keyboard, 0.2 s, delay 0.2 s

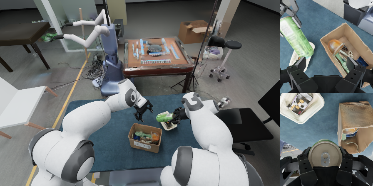R 203 837 526, -62 74 24, -37 0 -93, 54. L 30 799 515, 45 87 -19, -70 22 -68, 85. Camera 1090, -2 73 68, 100 3 0

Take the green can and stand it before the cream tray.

R> d14 f16 s10 k3 l8 x40 L> a4 f3 s5 i2 e4 j2
